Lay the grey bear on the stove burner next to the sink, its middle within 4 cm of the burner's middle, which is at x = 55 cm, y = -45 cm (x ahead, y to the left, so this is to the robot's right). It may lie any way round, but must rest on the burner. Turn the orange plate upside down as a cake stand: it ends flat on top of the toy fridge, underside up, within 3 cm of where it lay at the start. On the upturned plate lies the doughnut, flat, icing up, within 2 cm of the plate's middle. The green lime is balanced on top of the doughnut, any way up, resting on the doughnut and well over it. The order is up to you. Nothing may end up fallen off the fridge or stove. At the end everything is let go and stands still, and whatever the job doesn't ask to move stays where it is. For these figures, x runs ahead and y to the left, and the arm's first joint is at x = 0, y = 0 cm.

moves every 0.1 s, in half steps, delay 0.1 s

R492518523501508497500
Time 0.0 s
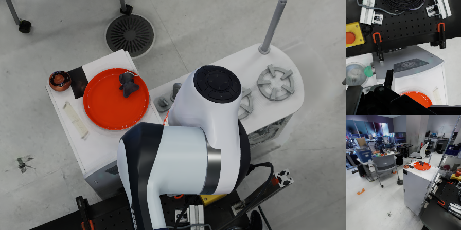C572 R498745305478597488407475473088e515683195

R484534547500516496500
R478548564500522494500
R472560576499526492500
R467562580499528492500
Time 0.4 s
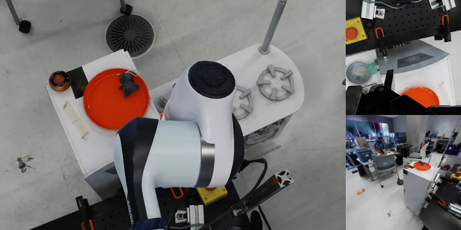C572 R496750312480597490404478480088e514681200

R469560579500528494500
R469560579500530494500
R469558579500530494500
R471556578500530494500
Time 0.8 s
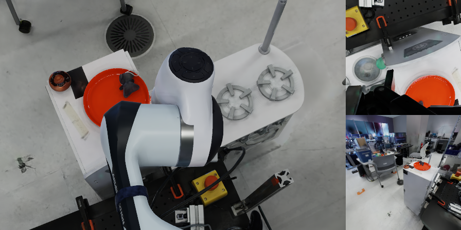C572 R492759323483598493402483492088e511677210

R471556578500530494500
R472554582500530494500
R472550582500530494500
R472550586500530494500
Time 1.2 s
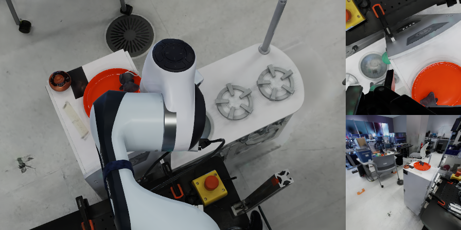C572 R488768334486599495401486505088e507674221

R470550589500530494500
R472550586500530494500
R470552589500530494500
R470552589500530494500
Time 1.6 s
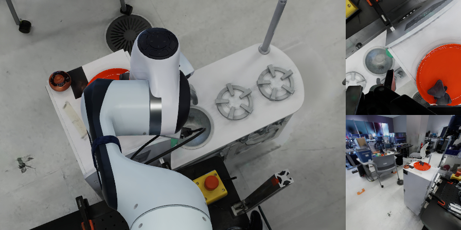C572 R484777346490599497402491519088e503672235

R470552589500530494500
R470554589500530494500
R471554591500530494500
R470554589500530494500
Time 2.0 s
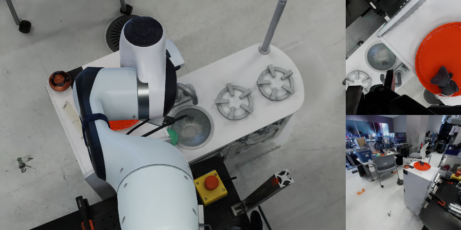C572 R480784356493600498405494531088e500673247

R471554591500530494500
R471554591501528491500
R474550587501526491500
R481538567502520493500
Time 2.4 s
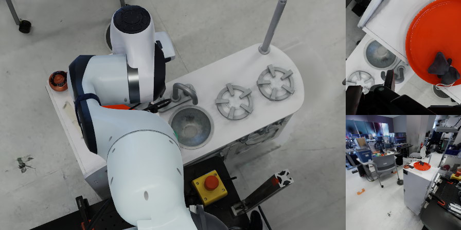C572 R476793368495600499410496544088e496677260

R485532560502518493500
R489526554502516493500
R491522549502516493500
R492520544502514493500
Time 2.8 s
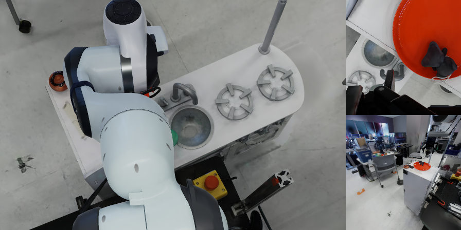C572 R474797374497600499413498550088e493679267

R491516538502512493500
R493514533502510495500
R495512530502508495500
R496510529502508495500
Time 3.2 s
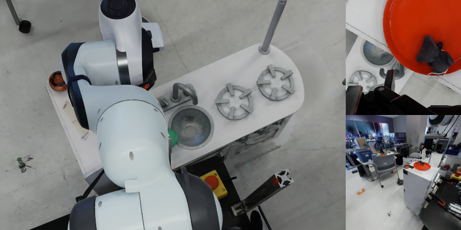C572 R473799377498600499415499553088e492682272

R498510527502508495500
R498510527502508495500
R499506520502506495500
R500504517502504495500
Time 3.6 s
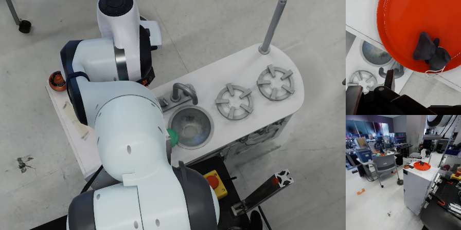C572 R472801379499600499417500555088e491683274

R501500513
R503500512
R504498509
R504498509
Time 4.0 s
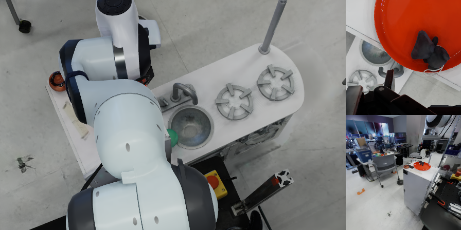C572 R472801380500600499417500555088e491683274

R503500507
R502500506
hold
hold
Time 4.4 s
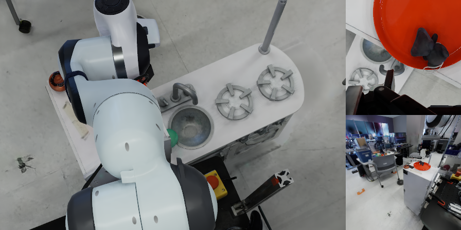C572 R472801381501600500417501556088e491683275

hold
hold
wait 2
R492530501501500502495
R486558503501500502495
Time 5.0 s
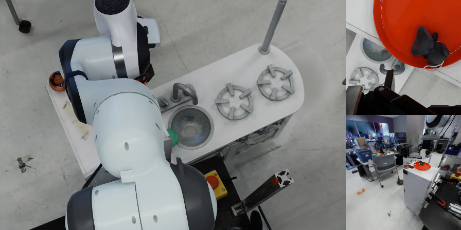C572 R472801382501600500417501556087e490684276

R484576502
R484592498
R485598495
R489572494
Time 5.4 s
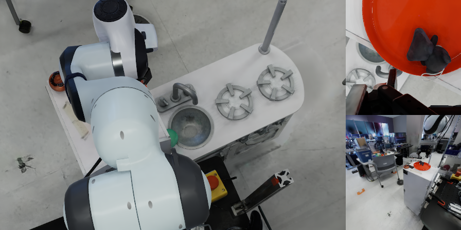C572 R471813383502600501417501556083e488688281

R490568491
R492568490
R492548490498502505495
R491532488498502505495
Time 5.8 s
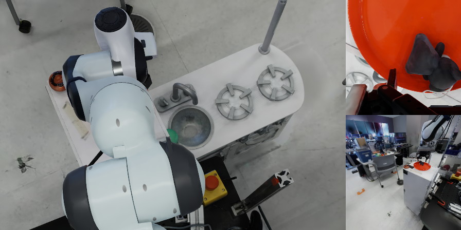C572 R471823383503600501417502555082e487691285

R491512488498502505494
R490500491500504506500
R491496493500504506495
R490496491498502507500
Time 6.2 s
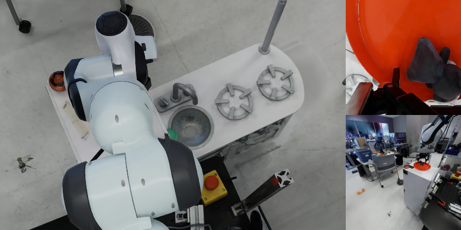C572 R470825383503600500417502556075e486693287

R492496490498502505495
R494496491
R499496492499498503460
R501498491498498501460
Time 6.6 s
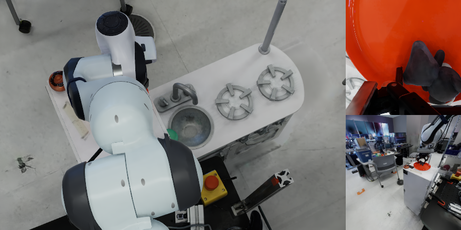C572 R469825383501600500418501557066e486693287

R503498492498498501460
R503496492500498500460
R504498494500498500460
R502500495500498500464
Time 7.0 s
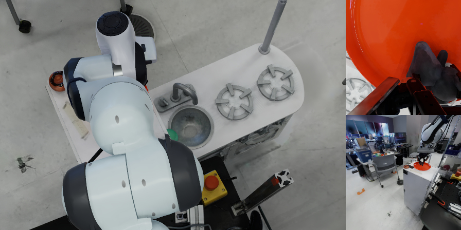C572 R469825382500600500418500557031e486692286

R501502497500498500470
R502502499500500500470
R503456501500500500470
R505410502
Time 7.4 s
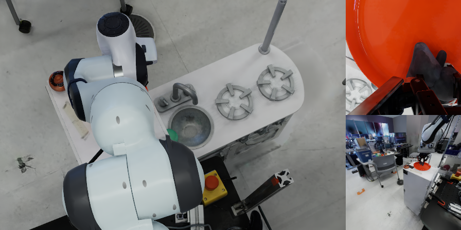C572 R469825382500600500418500557030e487691284

R508368503
R512342502
R512380502
R512428502
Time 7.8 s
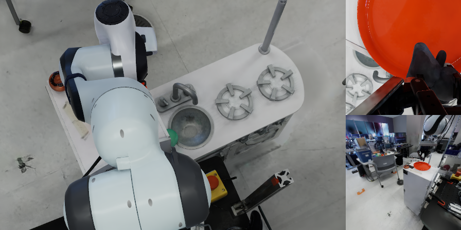C572 R469806382499600501418498557030e489686279

R510476505
R510502505498500494490
R511508506498500494490
R510506509
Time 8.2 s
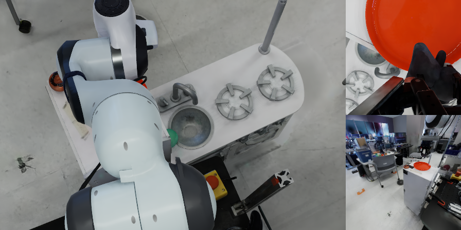C572 R470802381499600500418499557030e490684275

R506504509
R500500511
R495498510
R495496509
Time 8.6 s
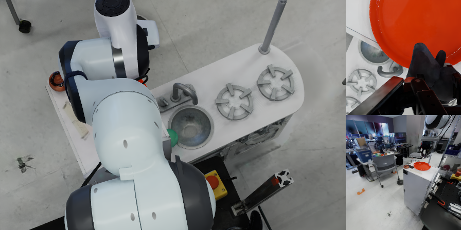C572 R471803382500600500417500556030e490684276

R498498505
hold
hold
hold
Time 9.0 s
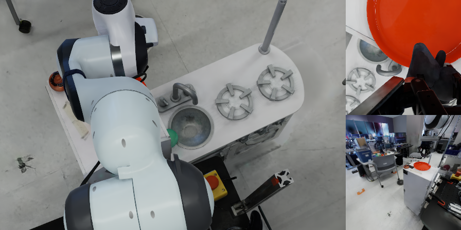C572 R471803383500600500417500556029e490685276

hold
hold
hold
R528500500
R558500501
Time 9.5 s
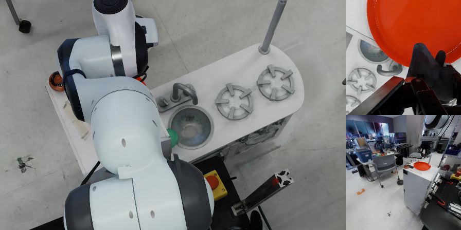C572 R471803383501600500418500557029e490685277

R585500503
R600502502
R605502500
R602502497499494503490
